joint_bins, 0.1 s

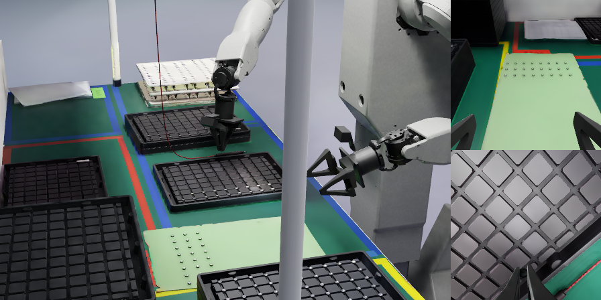R joints -64 -68 100 115 -78 -53 -12, 430 -248 78, 12 14 -98, 72 -69 -1, 8. L joints -50 4 9 -140 8 19 5, 334 270 190, 95 -2 -32, -2 -100 0, 89. Camera 916 1650 891, -23 -89 -39, -97 25 0

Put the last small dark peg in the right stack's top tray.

135 122 119 127 141 127 139 8 128 128 128 128 128 128 128 252
